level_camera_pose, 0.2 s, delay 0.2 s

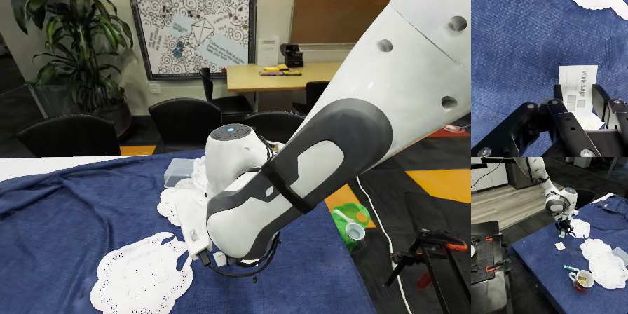R -29 515 336, -6 100 1, -41 -3 91, 37. Camera 579, -1 56 83, 100 2 0
R493629334494600501459497591037

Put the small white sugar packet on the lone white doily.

R477631330494600502453495588010
